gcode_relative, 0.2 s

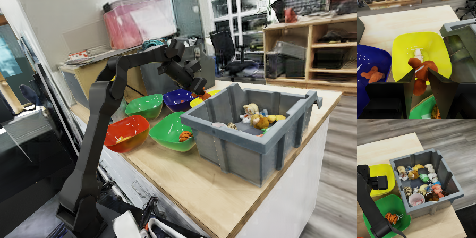R 575 -77 142, 49 -35 -80, -55 -83 2, 22. Camera -89 -425 433, 71 53 -46, 48 -85 -23

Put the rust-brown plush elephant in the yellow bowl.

G91 G1 X1.6 Y-1.2 Z-4.8 A0.2 B0.4 C0.1 S16.8
